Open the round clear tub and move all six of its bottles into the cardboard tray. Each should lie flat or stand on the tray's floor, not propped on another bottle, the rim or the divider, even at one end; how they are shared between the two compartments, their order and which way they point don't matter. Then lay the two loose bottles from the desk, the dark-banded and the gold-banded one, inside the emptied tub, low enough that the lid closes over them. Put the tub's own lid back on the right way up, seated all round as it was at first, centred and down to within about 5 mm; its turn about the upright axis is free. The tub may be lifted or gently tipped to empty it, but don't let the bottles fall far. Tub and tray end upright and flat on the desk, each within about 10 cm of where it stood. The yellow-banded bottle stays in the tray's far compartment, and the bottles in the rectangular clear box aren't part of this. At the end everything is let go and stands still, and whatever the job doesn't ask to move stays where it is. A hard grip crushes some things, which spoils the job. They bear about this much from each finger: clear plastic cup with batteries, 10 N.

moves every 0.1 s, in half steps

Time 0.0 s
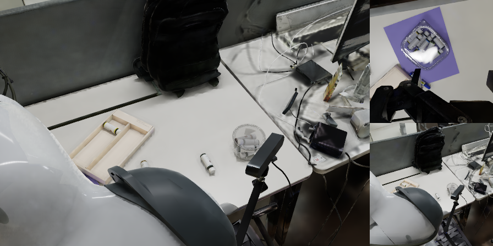C549 R400646349499600500403498474083e486568265

R507502506500502500460
R511504513500504500460
R526512531500508500460
R541518549500514500460
R564528577500520500470
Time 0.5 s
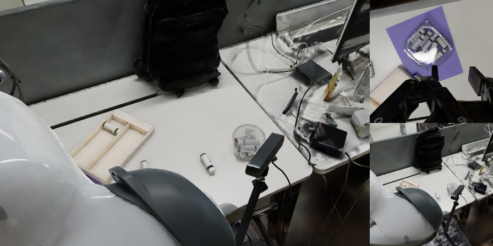C549 R404648352499600499402499478035e486568265

R580534596502524499480
R600544623502530499494
R614552637502534499500
R632562658500538500500
R643568671499542498500
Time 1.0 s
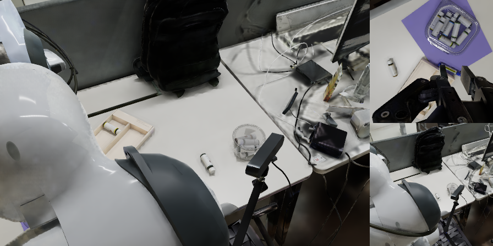C549 R424656375498600500400498501022e483567272

R651572681499544498500
R652574687499546498500
R648570691499546498500
R645566694499546496500
R636562687499544496500
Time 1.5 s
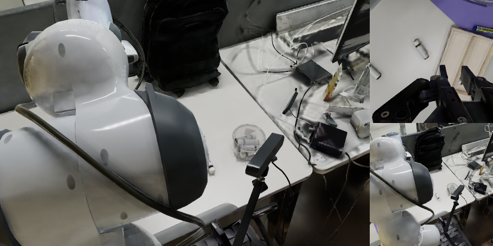C549 R454670407497600500405497531022e479566294

R627558677499544496500
R618554659499540496500
R612550644500538494500
R622550624500540494500
R632552609501544496500
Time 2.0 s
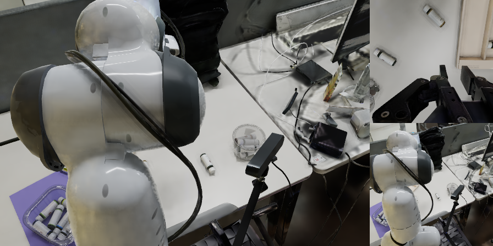C549 R477682431498600499416499555022e480572320

R654560590501550496500
R669566579501554497500
R690578567501560497500
R701586561502566499500
R711592559503570501500
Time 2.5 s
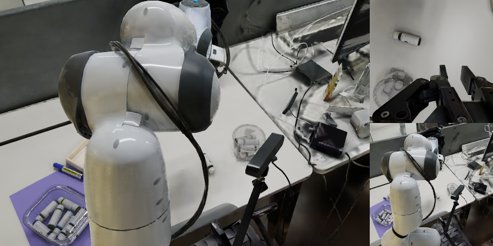C549 R513697441500600499441501581022e487581335

R716596560503572501500
R703590560502568499500
R691586562504564499500
R656572560504552499500
R629558555502544499500
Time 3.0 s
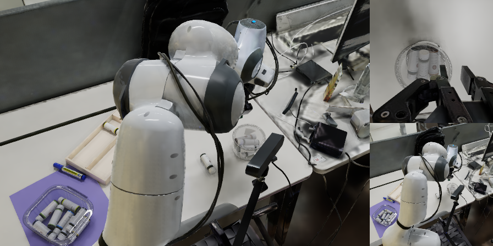C549 R550714446501600499478501597022e499597350

R589538546502532499500
R561520537501524502500
R531504527501514502500
R514494520501510502500
R505490515501506502500
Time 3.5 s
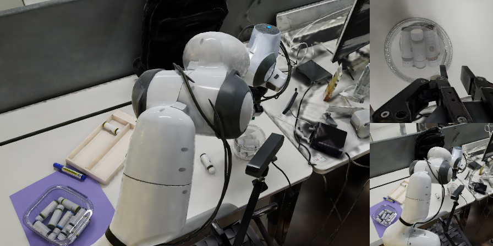C549 R560719450501600500488500599022e504606355

R502490512
R502492510
R501494508
R503496508
R504498505
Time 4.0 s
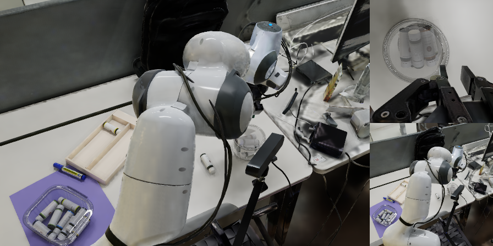C549 R560718451500600500490500600022e504607355

hold
hold
hold
hold
hold
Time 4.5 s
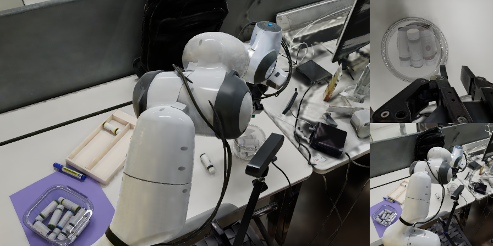C549 R560718452500600500490500600022e504608355

hold
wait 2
R497510497
R492522496
R485546495
R481564494
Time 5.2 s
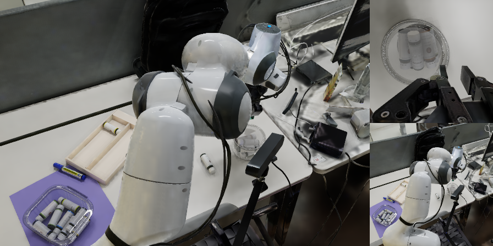C549 R559720451500600499490501600022e504608356

R484562497
R487552498
R491534499
R494520500
R496512501
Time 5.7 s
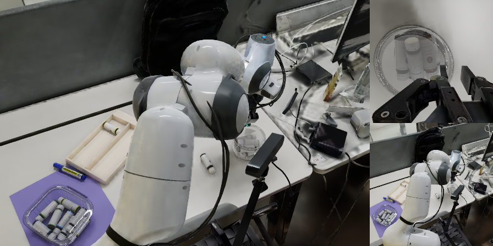C549 R558729451500600498490502599022e503612358

R496512501
R496512501
R496514501
R494514500
R494516500
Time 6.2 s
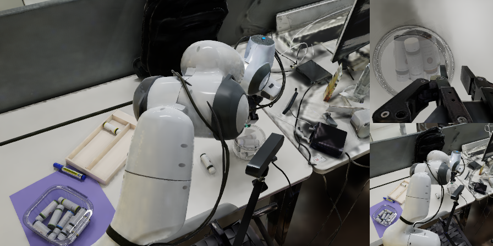C549 R558729451500600498490502600022e503612358

R494516500
R493514498
R493512498
R493510498
R493510498
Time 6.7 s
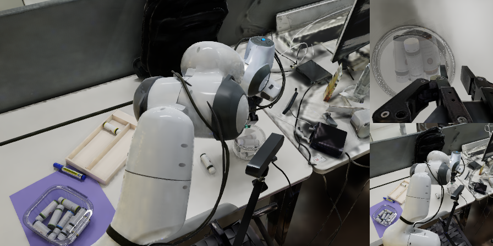C549 R558730451500600498491502600022e503613358

R493510498
R493508498504500501478
R492508496503500501478
R492508496503500501479
R491512493501500502494
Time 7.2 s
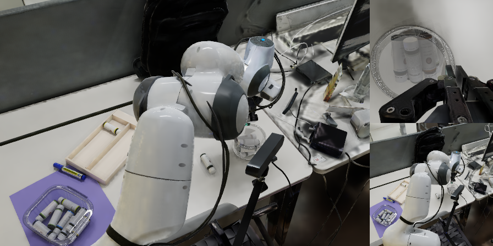C549 R558730451501600499491501600006e503613358

R491510493501500502494
R491510493501500502494
R491510493
R491510493
R491510493
R491510493
R491510493
R491510493
R491510493
R491510493
R491510493
R491510493
R491510493
R491510493
R491504493
R491496493
R494478496
R497460497
R495448498
R494436500
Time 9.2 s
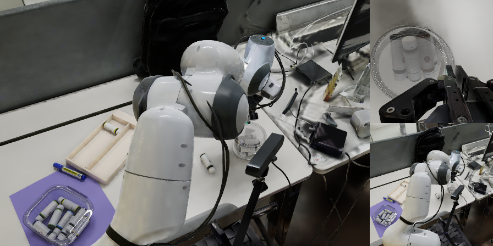C549 R558728452501600501490500600006e503612358

R469442507
R443452514495500504494
R398466531493500505494
R364476548491500505494
R343482560491498505494
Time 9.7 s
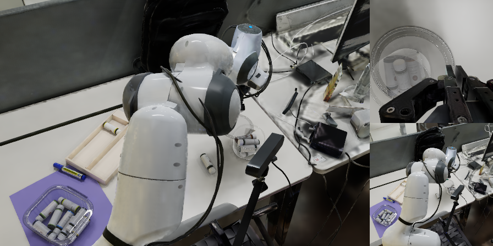C549 R543723458498600499491500600006e498610358

R337484566491498503494
R364492560492498503494
R394498554492498501494
R442526538494500500494
R477550525
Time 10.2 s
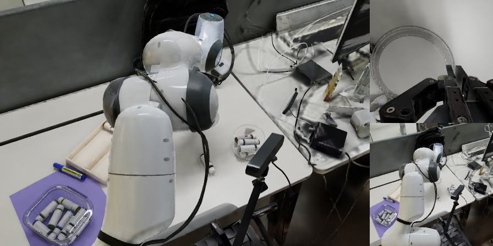C549 R516723467495600496490503599006e490615362

R504584516
R513608512
R514606516
R511596519
R509562520
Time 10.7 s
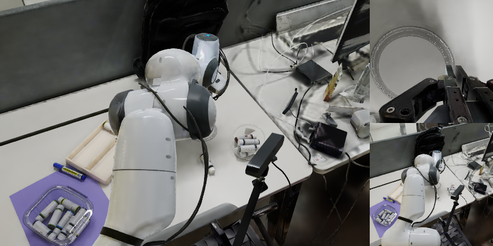C549 R516742467497600493490506599006e490626366

R508532521
R508510521
R507502519
R506500517
R505502513
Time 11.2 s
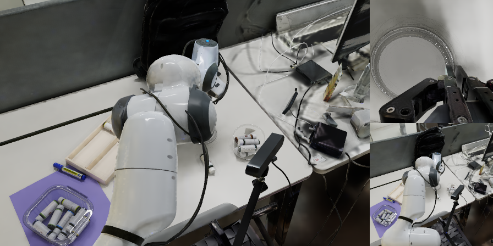C549 R517746468497600494490506599006e490630367

R505504513
R505504513
R505502515
R505500515
R505498515
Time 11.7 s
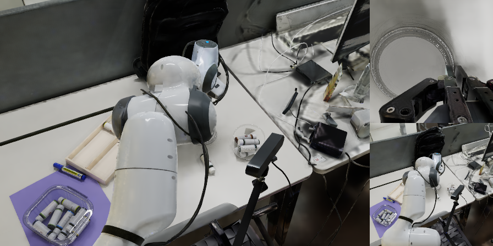C549 R517747467497600493490506599005e490631367

R505496515
R505496513503502503514
R506498511503500501510
R507500506501500502510
R503500503
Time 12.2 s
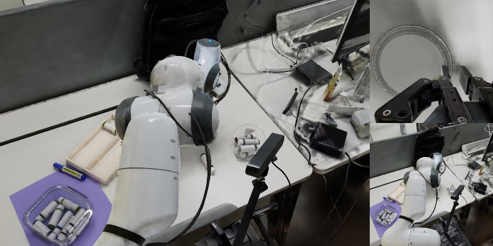C549 R517747469495600495491504600016e492632367

hold
hold
R498500494
R498498494
R500498494
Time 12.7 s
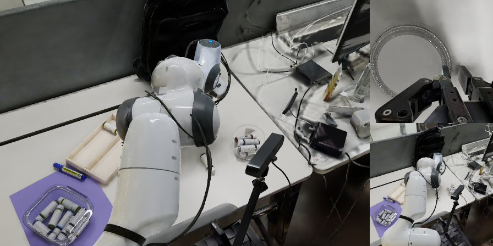C549 R517747470495600495491504600015e492632367

R501498496
R501498497
R501498497
R503498497
R503498497
R503484497
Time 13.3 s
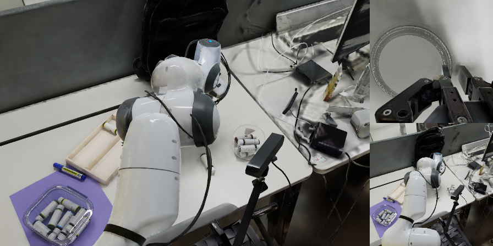C549 R517747469495600495491505599015e492632367

R501470497
R501432497
R500396494
R502370489499500498518
R504358482499500498518
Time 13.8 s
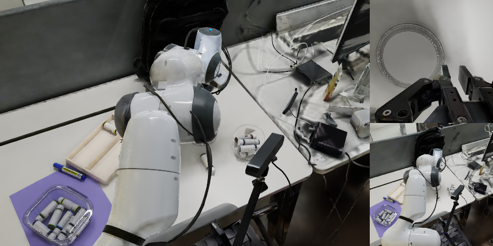C549 R517735472495600496490504599022e492627365

R521386458499502498517
R537420438497502497505
R571460402499502496500
R597484375501500496500
R620496356
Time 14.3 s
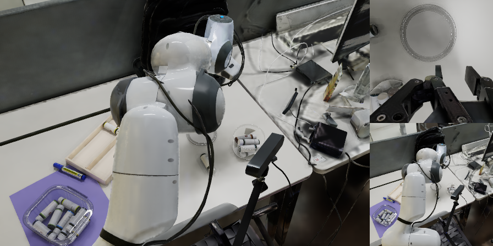C549 R529723463498600496490504599033e493613360

R631496341505500496500
R619490348506500498500
R602486359508500497500
R564484389506500500500
R536484417
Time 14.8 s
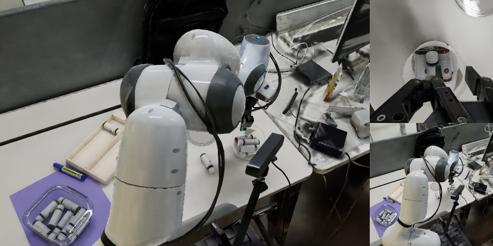C549 R552724443500600498491502600033e499601353

R509486448
R495488470
R491490480
R492490484
R492490484
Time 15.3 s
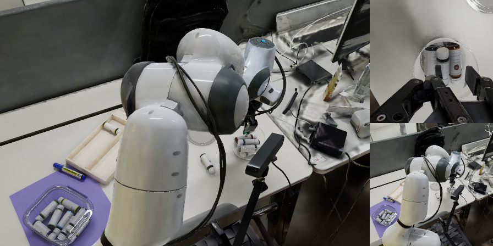C549 R554723439500600498491502600033e500599351

R492490484
R489492483
R487496481
R490500484
R493504492
